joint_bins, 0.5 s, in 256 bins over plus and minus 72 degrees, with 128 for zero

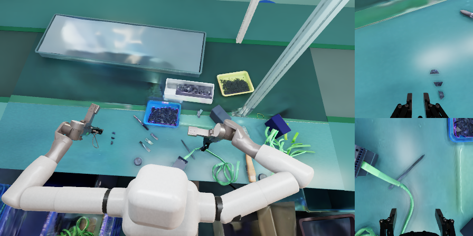R joints 115 63 -130 -120 48 42 41, 333 -186 139, 4 27 -96, 99 -14 0, 69. L joints -66 91 83 -107 -83 54 -1, 382 431 103, 33 -9 -94, -28 -96 0, 19. Camera 23 -46 1250, 38 1 -93, 6 -100 1

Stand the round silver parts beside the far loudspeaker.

136 173 132 135 77 106 179 253 128 128 128 128 128 128 128 71
